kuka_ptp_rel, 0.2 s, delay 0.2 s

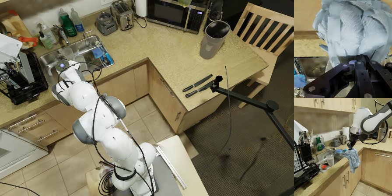R joints 23 20 -9 -110 0 148 10, 678 174 204, 32 3 -95, -12 99 -1, 6. Camera -143 -4 1306, 42 -18 -89, -39 -92 0

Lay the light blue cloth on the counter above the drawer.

PTP_REL {A1 -3.29, A2 -4.03, A3 -1.74, A4 -2.53, A5 1.90, A6 -1.58, A7 -6.57}
GRIP(0.0)
